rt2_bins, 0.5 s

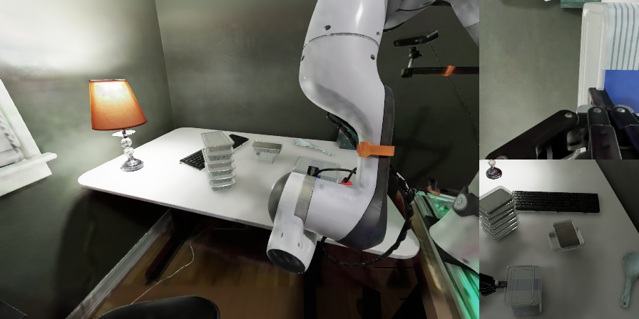R 359 -58 103, 1 -100 0, -1 0 -100, 2. Camera 323 506 414, 43 -78 -45, -87 -48 0

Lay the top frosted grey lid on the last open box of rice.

0 137 121 147 139 127 133 255
